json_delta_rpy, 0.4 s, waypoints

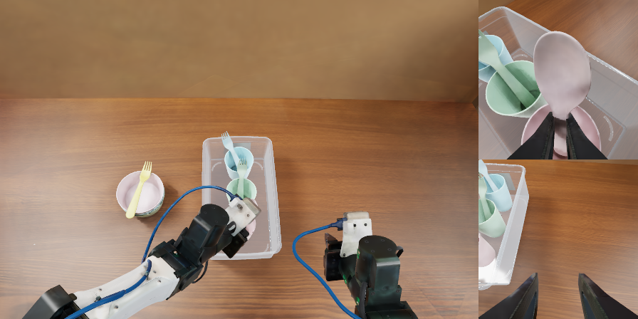R 253 -232 189, 76 5 -64, 7 -100 0, 38. L 322 -38 116, 59 -56 -59, -72 -69 -7, 11. Camera 37 -8 933, 48 -2 -88, -1 -100 2

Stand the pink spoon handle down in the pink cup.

{"right": {"position": {"x": 0.0, "y": 0.0, "z": 0.1}, "rotation": {"roll": 0.0, "pitch": -0.1, "yaw": 0.0}}, "left": {"position": {"x": 1.0, "y": -1.1, "z": 2.0}, "rotation": {"roll": -0.2, "pitch": -0.3, "yaw": 0.4}, "grip": 0.00}}
